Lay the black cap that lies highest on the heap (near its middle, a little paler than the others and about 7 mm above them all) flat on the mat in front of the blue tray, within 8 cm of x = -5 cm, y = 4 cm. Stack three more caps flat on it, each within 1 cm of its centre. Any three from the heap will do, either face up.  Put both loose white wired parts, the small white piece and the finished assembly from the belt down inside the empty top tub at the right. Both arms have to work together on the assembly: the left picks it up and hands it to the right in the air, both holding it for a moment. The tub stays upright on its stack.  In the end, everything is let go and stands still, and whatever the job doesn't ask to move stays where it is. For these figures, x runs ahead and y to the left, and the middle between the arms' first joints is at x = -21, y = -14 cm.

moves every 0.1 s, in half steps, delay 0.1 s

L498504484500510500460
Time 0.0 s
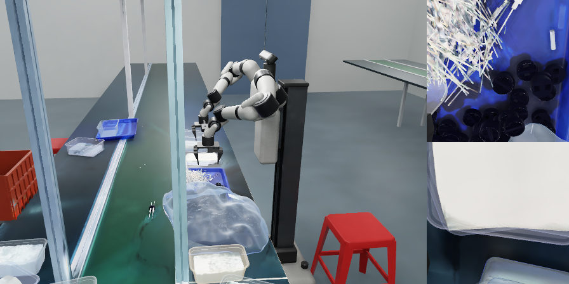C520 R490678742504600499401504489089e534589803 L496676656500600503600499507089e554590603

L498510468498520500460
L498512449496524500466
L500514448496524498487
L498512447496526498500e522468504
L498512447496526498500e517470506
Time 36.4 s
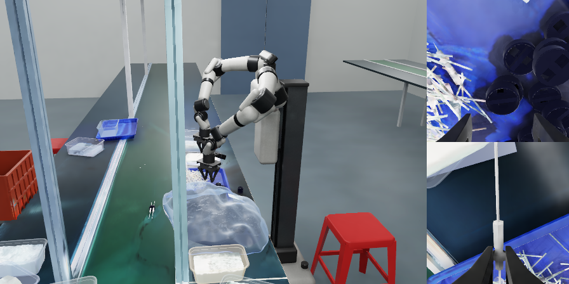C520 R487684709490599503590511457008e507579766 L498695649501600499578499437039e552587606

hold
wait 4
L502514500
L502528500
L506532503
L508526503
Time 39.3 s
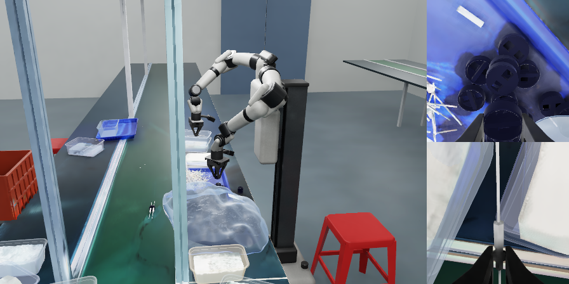C520 R476677760497600503526504404007e528571790 L509690647502600500578499437023e561580605

R486500557496530498500 L544488487
R487502549498524498500 L543492493
R486500553500524498500 L542492489
R486502555498530498500 L547488489
R484528555498526498500 L564490487
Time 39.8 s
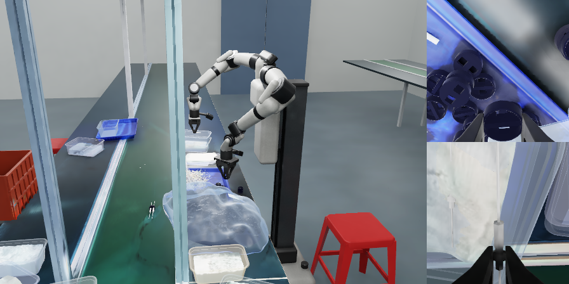C520 R473677773500600501504501400007e530572792 L519689645501600500578499437023e571576606

R489552541500516498500 L558492482
R498542516 L527490491
R498536500 L521506494
R491536495 L521518496
R494542497 L528524497
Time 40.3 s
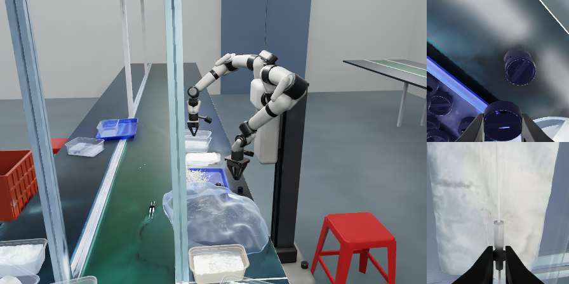C520 R473686780501600501493501400007e528577793 L531689642500600500577500437023e581573607

R496536498 L521518494
R492522499 L509520491
R492514497 L503520494
R492510499 L500518496
R492508499 L500514500
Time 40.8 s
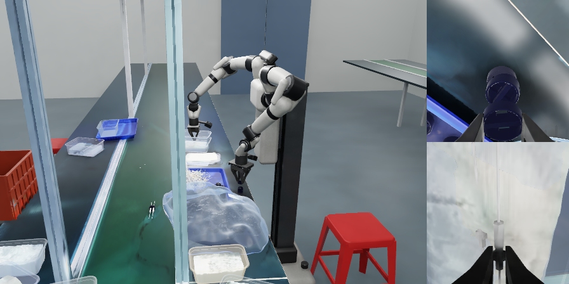C520 R473692780502600501493501400007e526580793 L534694642500600500578500437023e580574607

R492508497 L500514498
R490508497 L500512498
R492508497 L500512500
R492506499 L498512498
R492506499 L498510498
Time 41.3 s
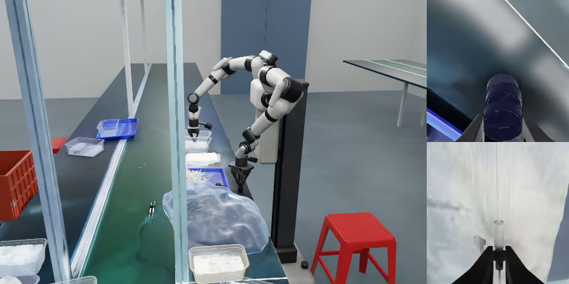C520 R473694780502600501493501400007e525581792 L535697642500600500578500437023e577576606

R492504499 L498506498
R492502499 L498502498
R490500499
R492500499
R496500498 L496500498
